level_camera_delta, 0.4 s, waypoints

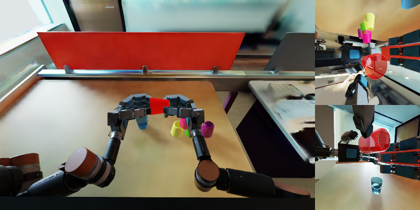R 34 432 415, -100 2 4, -5 -55 -84, 40, tips -99 -61 139, -111 -129 142, -72 -125 131, -45 -140 126. L -41 428 403, 100 1 5, -5 51 86, 90, tips -102 51 143, -127 159 144, -97 173 143, -66 183 140. Base. Head 0 45. Camera 721, 0 71 71, 100 0 0

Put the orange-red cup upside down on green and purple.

R552505510501499471498t499499499i499499500m500500500r500500500 L421500501500500501504i500500500m500500500r500501500 B500500500 E500500
